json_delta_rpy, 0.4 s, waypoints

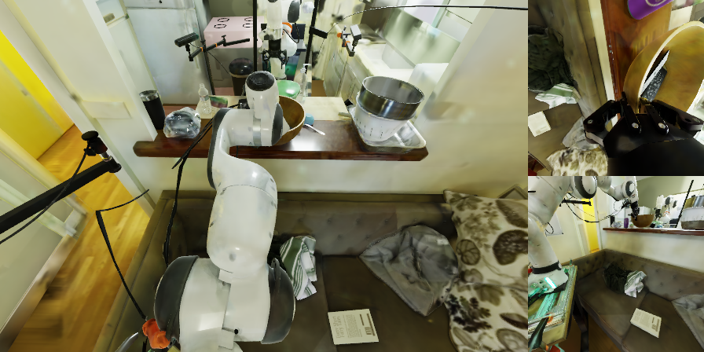R 800 332 437, 43 17 -89, 82 34 46, 18. Camera 225 -2 967, 56 35 -75, 53 -85 0

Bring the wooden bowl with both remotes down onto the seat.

{"arm": {"position": {"x": -145.3, "y": -92.6, "z": 40.4}, "rotation": {"roll": 0.4, "pitch": 0.1, "yaw": 3.6}, "grip": 0.00}}
